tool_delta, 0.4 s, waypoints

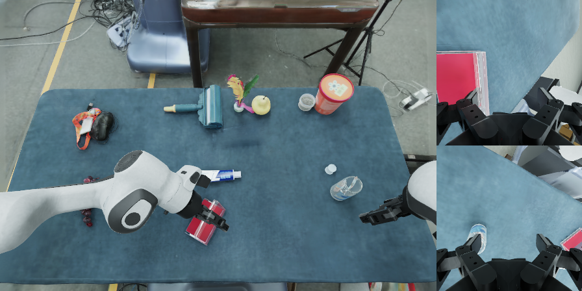R 387 620 103, -22 97 -2, -89 -21 -40, 85. L -6 758 92, 59 74 -31, 65 -67 -37, 85. Camera 856, 0 91 41, 100 0 0

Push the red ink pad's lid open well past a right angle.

R500500500500500500500 L500543539504499498501
